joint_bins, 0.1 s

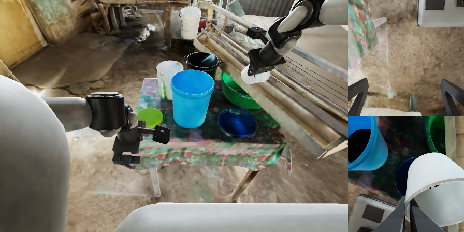R joints -92 38 -91 -69 105 44 0, 590 -208 300, 43 14 -89, 32 -95 0, 5. L joints -54 73 -75 -141 -6 57 -57, 348 180 171, 0 0 -100, -100 1 0, 89. Torso joints 680. Base. Camera 66 60 625, 69 0 -72, 0 -100 0

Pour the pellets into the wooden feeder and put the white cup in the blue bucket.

131 133 129 131 129 123 127 0 128 128 128 128 128 128 128 252 128 128 128 128
